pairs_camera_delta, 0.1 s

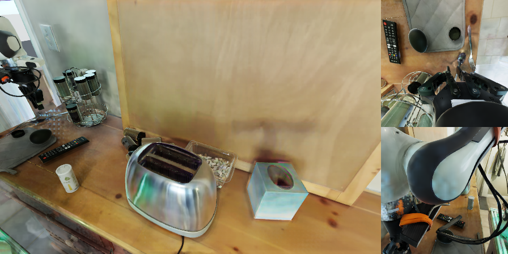R -683 -94 832, 0 83 56, -89 -26 39, 25. Camera 536, 5 -82 -57

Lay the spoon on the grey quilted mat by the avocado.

position x=-9 y=-11 z=+44 rotation rx=-0.4 ry=+2.4 rz=+2.8 grip=+1
